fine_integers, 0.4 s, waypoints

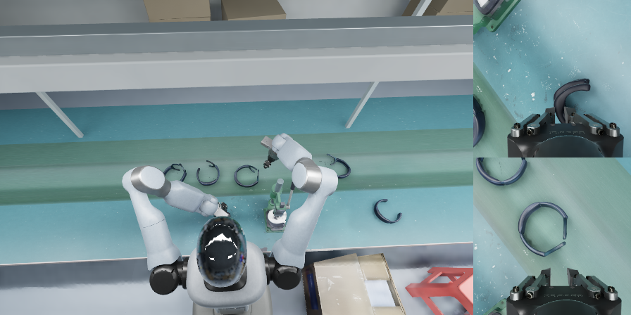R 567 -235 241, 18 13 -98, 78 -62 6, 25. L 354 16 80, 21 -23 -95, -71 63 -31, 16. Camera -99 -34 1360, 55 -2 -84, -4 -100 0
56706,-23460,24065,-27773,-13502,-3414,2498,35410,1634,8036,-12341,27387,-4591,1566

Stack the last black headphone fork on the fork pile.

56711,-23463,24060,-27783,-13514,-3403,2609,35682,892,7143,-12349,27350,-4625,0
